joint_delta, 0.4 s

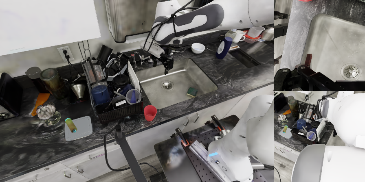R joints 42 0 -26 -124 4 116 87, 473 157 247, -15 3 -99, 95 28 -13, 88. Camera -45 490 810, 59 -22 -78, -35 -94 0

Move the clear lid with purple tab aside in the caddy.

R530513537563479423623501
